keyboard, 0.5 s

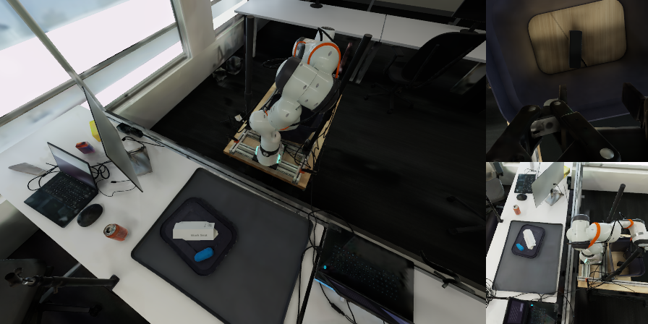R 385 705 984, -4 100 -3, -84 -2 54, 60. Camera 1027, 0 83 55, 100 0 0

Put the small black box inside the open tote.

-
